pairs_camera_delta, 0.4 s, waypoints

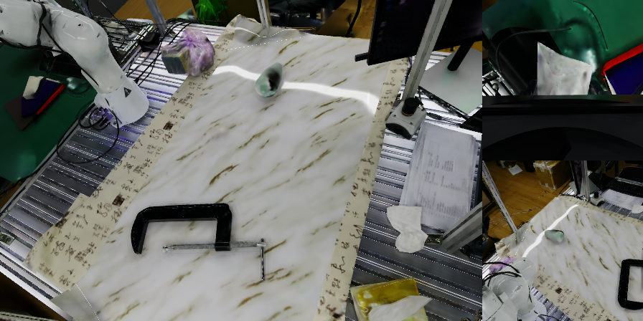R -764 -474 1241, 20 51 83, -80 57 -16, 60. Camera 772, -20 -52 -83

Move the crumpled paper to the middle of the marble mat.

position x=+80 y=+16 z=-157 rotation rx=+0.4 ry=+2.4 rz=+2.9 grip=-5
